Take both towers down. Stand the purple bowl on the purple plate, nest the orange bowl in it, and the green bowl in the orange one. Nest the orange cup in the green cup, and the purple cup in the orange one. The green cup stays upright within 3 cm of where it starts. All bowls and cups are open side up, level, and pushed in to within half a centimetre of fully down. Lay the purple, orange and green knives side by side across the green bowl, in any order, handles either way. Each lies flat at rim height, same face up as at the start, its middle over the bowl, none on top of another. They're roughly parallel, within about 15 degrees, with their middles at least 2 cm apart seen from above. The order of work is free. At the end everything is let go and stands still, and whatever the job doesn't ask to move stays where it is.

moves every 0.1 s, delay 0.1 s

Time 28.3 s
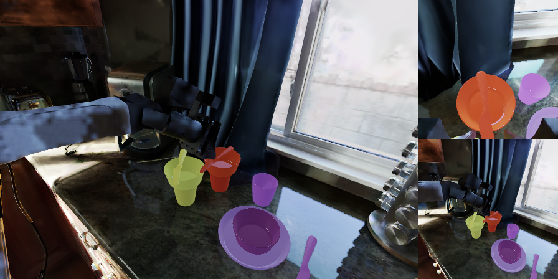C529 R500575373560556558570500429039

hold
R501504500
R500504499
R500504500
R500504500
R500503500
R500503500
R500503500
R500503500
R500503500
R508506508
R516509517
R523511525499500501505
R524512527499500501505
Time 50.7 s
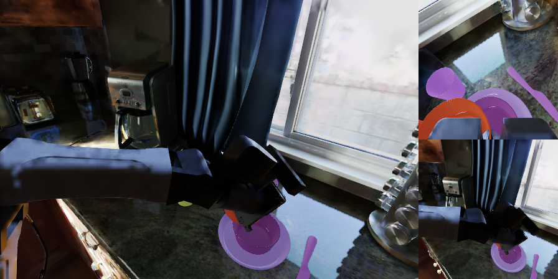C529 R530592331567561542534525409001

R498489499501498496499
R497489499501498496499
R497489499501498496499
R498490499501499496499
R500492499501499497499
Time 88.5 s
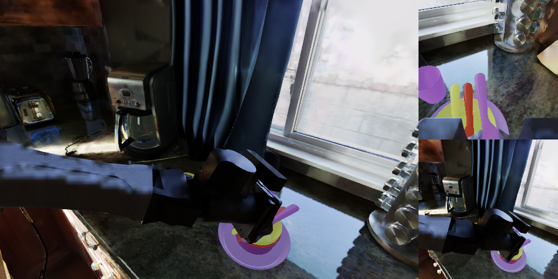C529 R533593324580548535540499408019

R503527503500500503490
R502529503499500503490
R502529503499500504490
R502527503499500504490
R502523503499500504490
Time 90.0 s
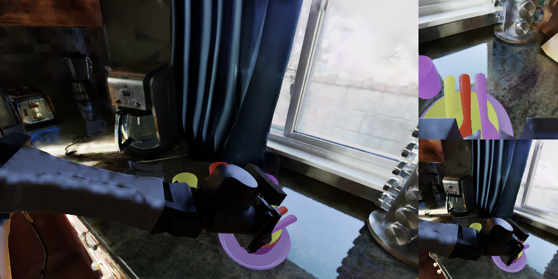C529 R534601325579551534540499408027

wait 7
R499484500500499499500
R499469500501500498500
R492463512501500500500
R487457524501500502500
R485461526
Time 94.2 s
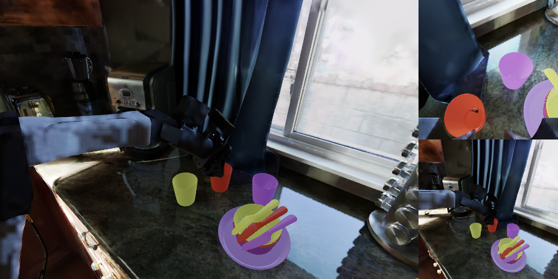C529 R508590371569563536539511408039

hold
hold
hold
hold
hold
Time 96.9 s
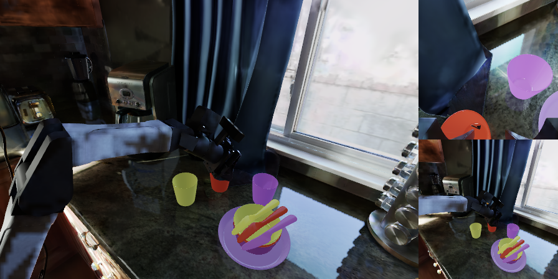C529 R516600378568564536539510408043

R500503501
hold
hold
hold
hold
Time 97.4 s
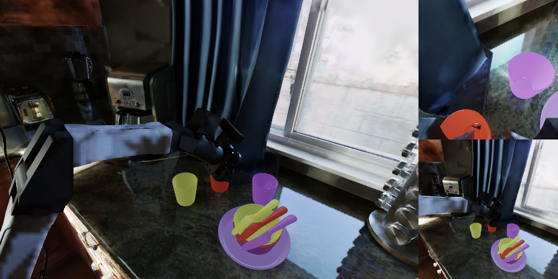C529 R516601378569563536539510408043

hold
R499502499
hold
hold
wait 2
R500499500500500500460
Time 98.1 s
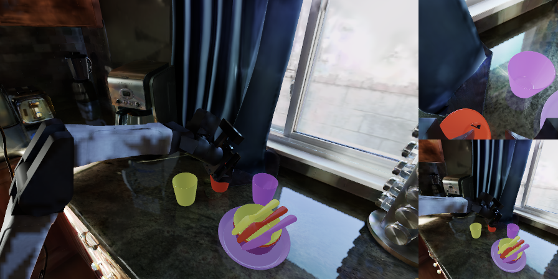C529 R515601378568563536539510408043

R500499500500500500460
R500499500500500500470
R500499500500500500492
hold
hold
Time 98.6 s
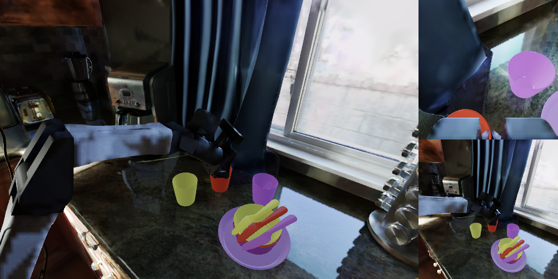C529 R516601378568563536539510408002

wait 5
R499484499501500499498
R499470499501500498498
R497451498502500497498
R497435498503500496498
R492425494504499494498
R486423490503498494498
R473433481500496498498
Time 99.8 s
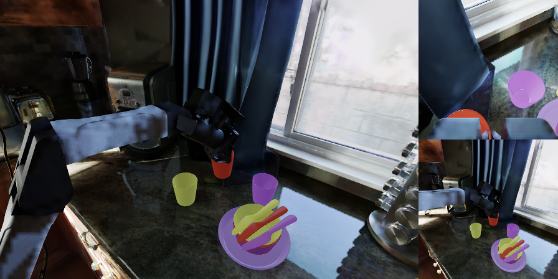C529 R516585379571559538539512409002

R463436475498493501498
R455450471498491502498
R451463470499490501498
R452479471500490501498
R458490477500490501498
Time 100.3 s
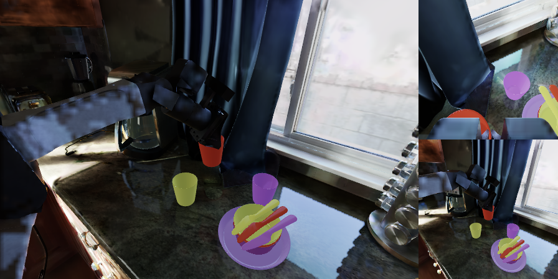C529 R503569369568561540544510411002

R467493485501490500498
R477491492502492498498
R483490496503493497498
R487488498504493496498
R488487499505494496498
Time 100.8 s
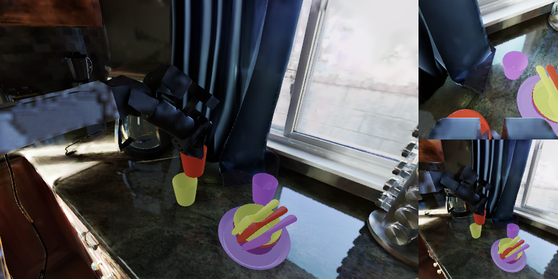C529 R494574364562566542549509413002

R489486499505494496498
R490485500505495496498
R491485500504495496498
R491486500504495496498
R492486500504495496498
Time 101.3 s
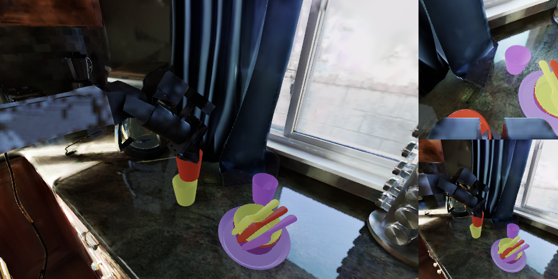C529 R492576363560567543551509414002

R493484500505496496498
R494482501505496496498
R495481502505497496498
R496480502505497495498
R496480501505497495498
R496480501505497495498
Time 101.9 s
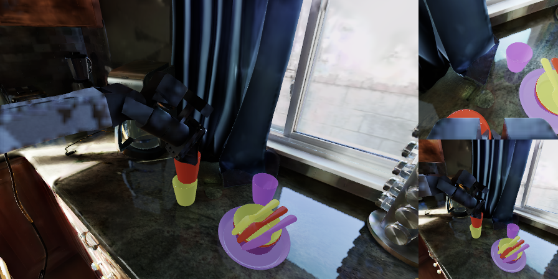C529 R491577362559567544552509415002

R497483501505497496498
R498488502503498497498
R500497502
R500505501
R500506500
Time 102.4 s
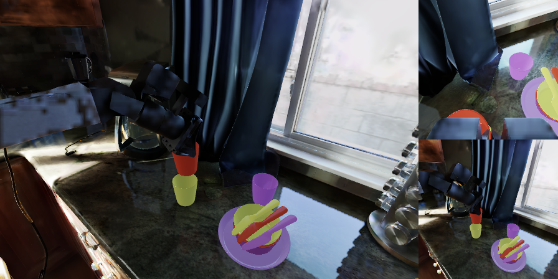C529 R490571363562562548555510417002

R500506500
R500505500
R501504500
R500504500
R500503500
R501504500
R501503500
R498509500
R495514500501500500498
R495524501
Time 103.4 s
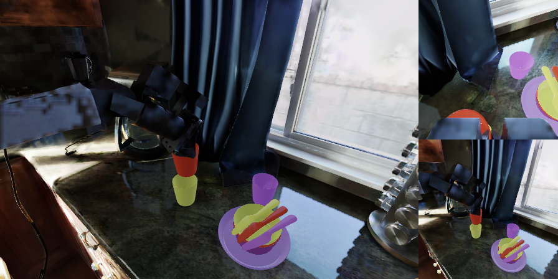C529 R490575363560564548555510417002

R497523501501501499498
R501513503504501496498
R504506504506501494498
R505496504506501494498
R505495503506501495498
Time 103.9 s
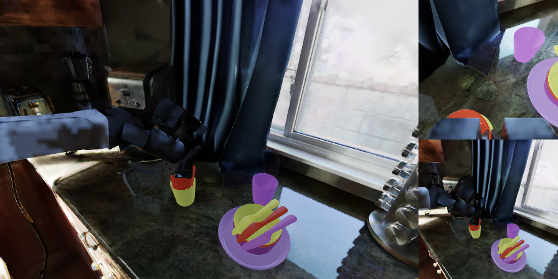C529 R487591362557569545556509417002

R505494503506501494498
R504500502505501495498
R502497500504501496498
R503493501505501496498
R504490503505501495498
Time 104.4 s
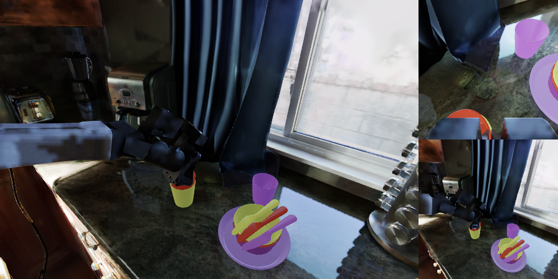C529 R488596363557568546556509417002

R503492502505501496498
R503493501504501496498
R502495501504501497498
R501497499503501497498
R500498498502501498498
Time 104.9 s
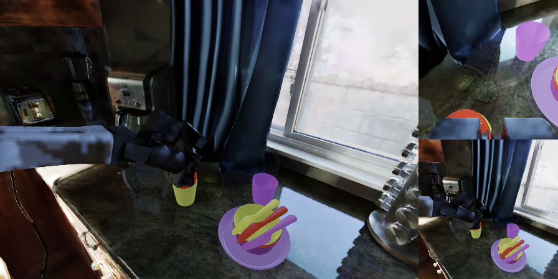C529 R489597364559565548556510418002

R499498497
R499498497
R499498497
R498498497
R498498497
R498498497
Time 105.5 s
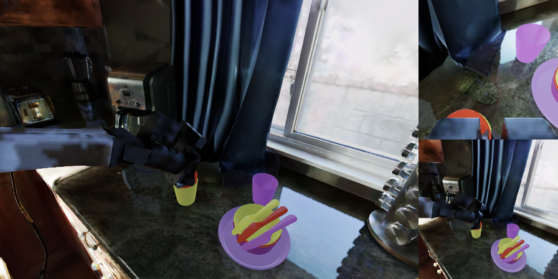C529 R489597364560564549556510418002

R499498497500501500522
R499499498500501500522
R499499498500501500519
R500497498
R500496499
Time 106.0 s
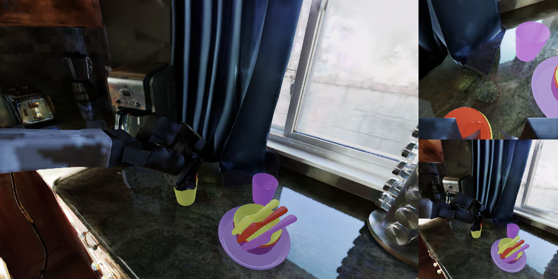C529 R488598364560564548556510418025

R501496499
R501498499
hold
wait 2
R501486499
R502472498
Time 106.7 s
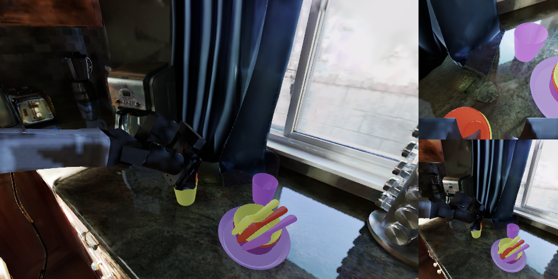C529 R488597363560564548555510417025

R513461500501499497500
R524454502501497494500
R535472505500494492505
R543497505497492492505
R531518505495493496500
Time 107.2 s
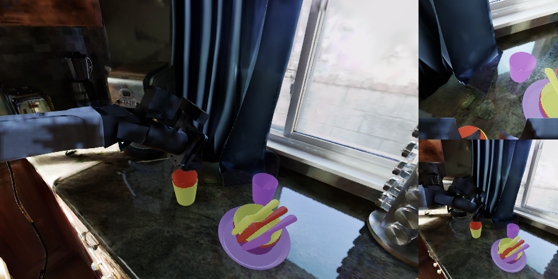C529 R496579363566556551557507418029

R533525510495491496500
R538516514497489492500
R537506515500490491500
R543502515501491488509
R542499515501491487509
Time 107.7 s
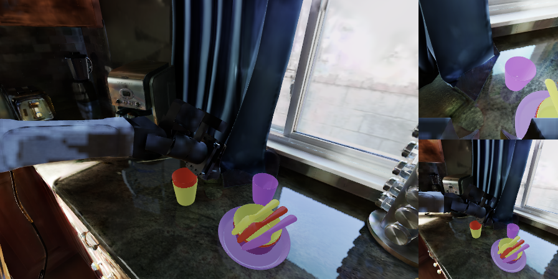C529 R506588364563559551562501422031

R542498517501490487505
R537499514501492489500
R532500512501492491500
R527500511501493492500
R525501511501494493500
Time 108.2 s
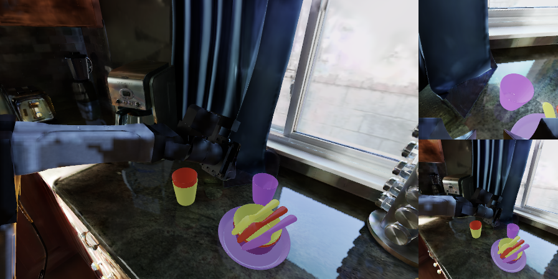C529 R517589368565552555568494427038

R523502510501495493500
R521503509501495494500
R521503508501495494500
R521502507501495495500
R521502507501496495500
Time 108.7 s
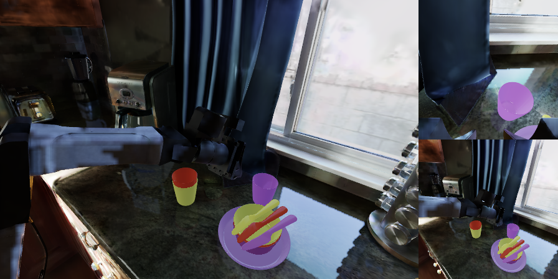C529 R521589369565550558570491429038

R518502507501496495500
R515503506501497496500
R512504506501497497500
R512504505501497497500
R512504505501497497500
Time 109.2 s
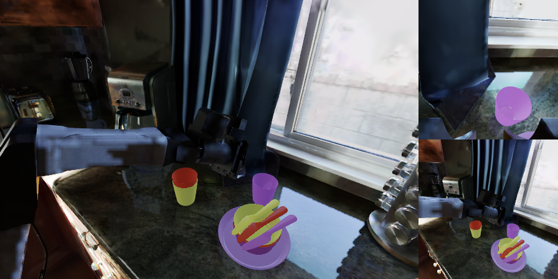C529 R523589370565548558571489430038

R512504505501498498500
R510504504
R505502503
R502498502
R501496501
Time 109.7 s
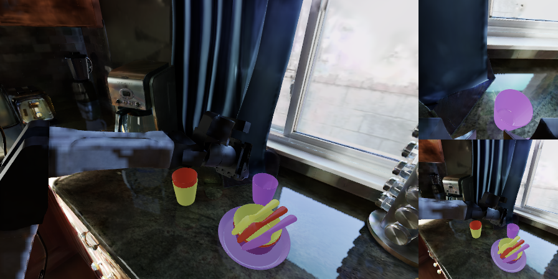C529 R525591371565547560572489431038

R500497501
hold
hold
hold
R507503505500500500505
R516504510500500500505
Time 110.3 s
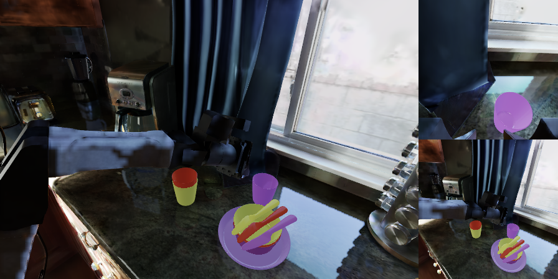C529 R526589371565546560572488431039

R523507515
R524512515
R522517513498500503500
R518519511497500505500
R511518506497500505500
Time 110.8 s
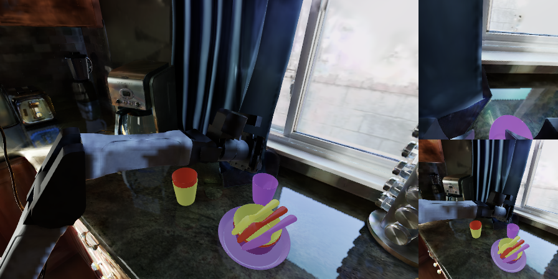C529 R538589379567542562571487431043

R504522501497500505500
R500524498497500505500
R501526498497500505500
R501524498497500505500
R500524497497500504500
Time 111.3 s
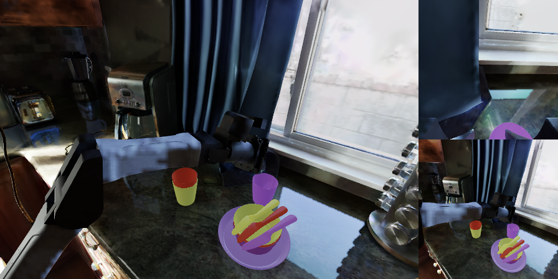C529 R540592380566543561572488431043

R500519497498500503500
R499517497
R499519497
R499523497
R498522496498500503500
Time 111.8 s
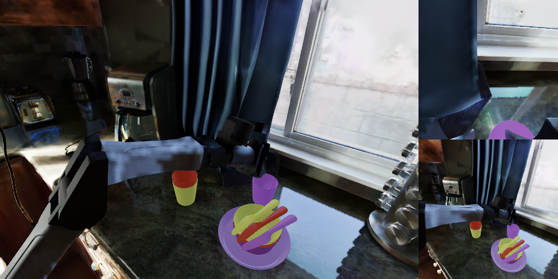C529 R540596380566544561572488431043

R498518497498500503500
R498515497
R498514497
R498514497
R498514497
R498514498
R499511498
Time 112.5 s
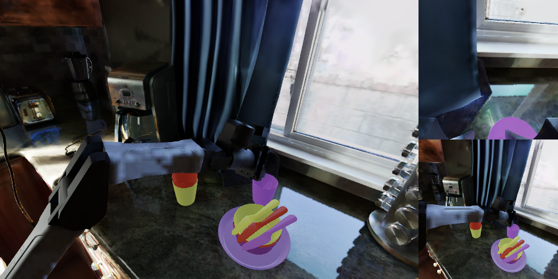C529 R540599380565546561572489431043

R499507499
R499504500
R499502500
hold
hold
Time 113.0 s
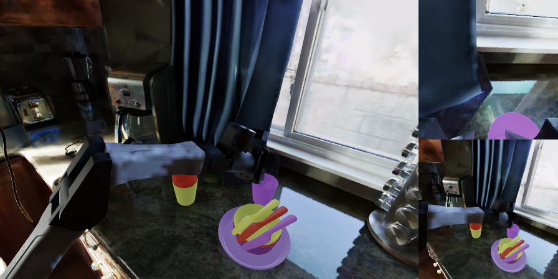C529 R540600379565547560572489431043

R500500500500500500460
R500500500500500500460
R500500500500500500470
R500500500500500500492
hold
